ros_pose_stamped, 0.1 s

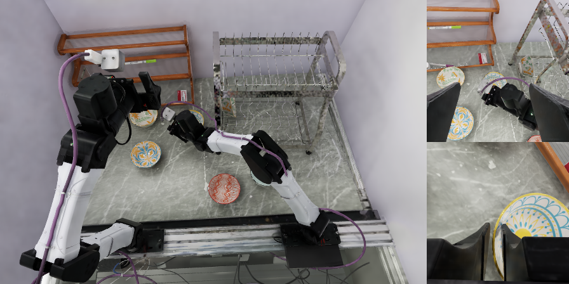R 444 158 44, 63 57 -52, 77 -56 31, 17. L 319 209 448, 96 -21 -19, -18 -97 17, 90. Camera -162 33 973, 50 -2 -86, -4 -100 -1
right_pose: {position: {x: 0.4441, y: 0.1583, z: 0.0441}, orientation: {x: -0.741, y: -0.462, z: -0.480, w: 0.087}}
right_gripper: {position: 0.0165}
left_pose: {position: {x: 0.3189, y: 0.2086, z: 0.4483}, orientation: {x: 0.773, y: -0.015, z: 0.623, w: 0.123}}
left_gripper: {position: 0.0904}

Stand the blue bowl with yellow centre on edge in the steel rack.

right_pose: {position: {x: 0.4463, y: 0.1552, z: 0.0399}, orientation: {x: -0.741, y: -0.467, z: -0.476, w: 0.080}}
right_gripper: {position: 0.0091}
left_pose: {position: {x: 0.3189, y: 0.2086, z: 0.4486}, orientation: {x: 0.772, y: -0.015, z: 0.623, w: 0.123}}
